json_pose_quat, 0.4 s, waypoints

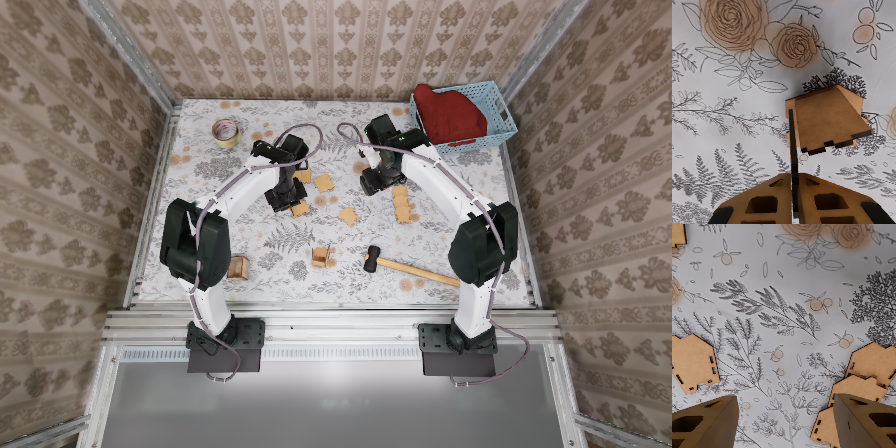R 406 -95 105, 16 9 -98, 49 -87 0, 46. L 352 155 66, 1 1 -100, 43 -90 0, 2. Camera 23 21 850, 33 0 -94, 2 -100 1
{"right": {"position": [0.406, -0.095, 0.105], "rotation": [0.022, -0.963, -0.254, -0.091], "gripper": 0.046}, "left": {"position": [0.352, 0.155, 0.066], "rotation": [0.002, -0.975, -0.221, -0.005], "gripper": 0.002}}

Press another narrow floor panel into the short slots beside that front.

{"right": {"position": [0.405, -0.095, 0.105], "rotation": [0.022, -0.963, -0.253, -0.091]}, "left": {"position": [0.352, 0.155, 0.059], "rotation": [0.001, -0.975, -0.222, -0.006], "gripper": 0.000}}
